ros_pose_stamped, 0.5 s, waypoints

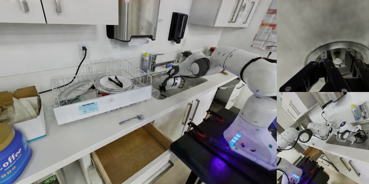R 761 -295 -15, 36 -14 -92, 34 94 0, 31. Camera -31 704 675, 66 -55 -50, -61 -79 7
pose: {position: {x: 0.7613, y: -0.2945, z: -0.0152}, orientation: {x: 0.172, y: 0.965, z: -0.035, w: 0.194}}
gripper: {position: 0.0307}

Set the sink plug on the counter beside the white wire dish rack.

pose: {position: {x: 0.7655, y: -0.2961, z: -0.0097}, orientation: {x: 0.171, y: 0.965, z: -0.035, w: 0.198}}
